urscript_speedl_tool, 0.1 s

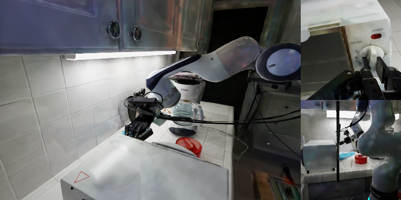R -70 354 466, -38 36 -85, -88 16 46, 12. Camera 492, 1 34 94, 100 -3 0

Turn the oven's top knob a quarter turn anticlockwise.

speedl(in_tool([-0.001, -0.004, -0.003, 0.02, -0.01, -1.34]), a=5)
rq_move(219)
